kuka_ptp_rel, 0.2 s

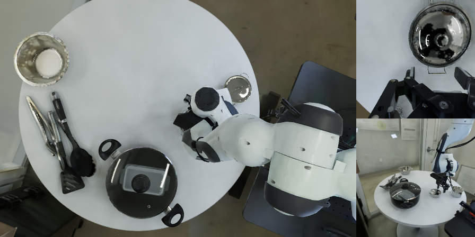R joints 14 37 -10 -136 39 170 65, 456 -29 39, -1 0 -100, 99 -13 -1, 74. Camera 486 94 1393, 3 -4 -100, -93 -38 -1

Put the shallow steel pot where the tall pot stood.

PTP_REL {A1 0.08, A2 0.06, A3 -0.05, A4 0.02, A5 0.31, A6 -0.03, A7 -0.19}
GRIP(33.7)
